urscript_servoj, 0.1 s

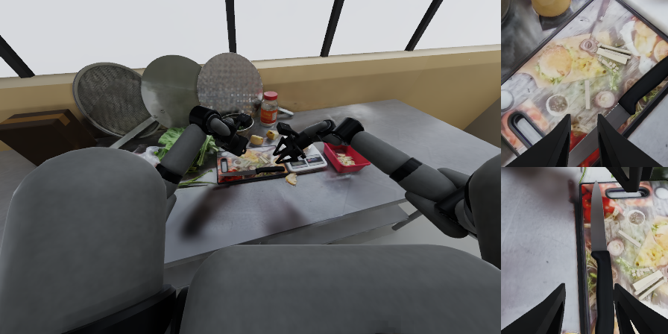R joints -27 43 -28 -111 9 22 -73, 509 -44 112, -7 74 -67, 99 11 1, 42. L joints -20 29 -16 -124 45 83 4, 548 92 116, 47 -34 -81, -57 -82 0, 23. Torso joints 635. Base. Camera 64 60 523, 69 0 -72, -1 -100 0
servoj([-0.4694, 0.7583, -0.4865, -1.9326, 0.1582, 0.3886, -1.2770]) # right
rq_move(135) # right
servoj([-0.3423, 0.5089, -0.2863, -2.1584, 0.7772, 1.4421, 0.0712]) # left
rq_move(191) # left
set_torso([0.635])
set_base([0.000, 0.000, 0.0000])

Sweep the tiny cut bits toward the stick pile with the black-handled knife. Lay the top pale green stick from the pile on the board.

halt
